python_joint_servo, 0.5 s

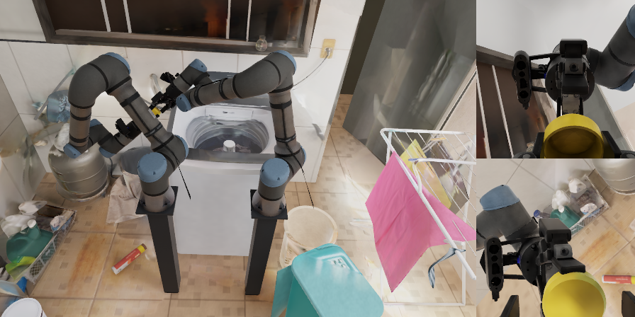R joints -36 -108 -105 -25 125 17, 369 302 1075, -21 69 -70, 65 -43 -62, 87. L joints -24 -129 -118 -159 49 237, 367 309 1067, 38 -75 54, -73 -61 -33, 51. Camera -937 -41 1996, 73 -4 -68, 0 -100 6
right.servo_j([-0.621, -1.894, -1.826, -0.437, 2.184, 0.305])
right.gripper.move(0.087)
left.servo_j([-0.426, -2.244, -2.068, -2.772, 0.849, 4.132])
left.gripper.move(0.051)

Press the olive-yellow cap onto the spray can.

right.servo_j([-0.620, -1.898, -1.827, -0.432, 2.183, 0.309])
right.gripper.move(0.048)
left.gripper.move(0.011)
